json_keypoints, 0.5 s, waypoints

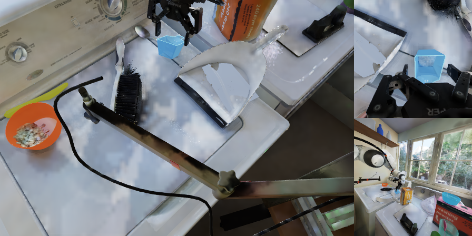R 438 -540 57, 18 23 -96, 75 -67 -2, 84. Camera 566 -62 533, -13 -44 -89, -96 28 0
{"arm": {"points": [416.9, -568.2, 171.8, 399.5, -505.9, 58.2, 477.0, -574.9, 55.9]}}

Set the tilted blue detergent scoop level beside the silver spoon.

{"arm": {"points": [422.1, -563.4, 157.7, 403.7, -505.4, 41.9, 480.5, -575.7, 41.3]}}
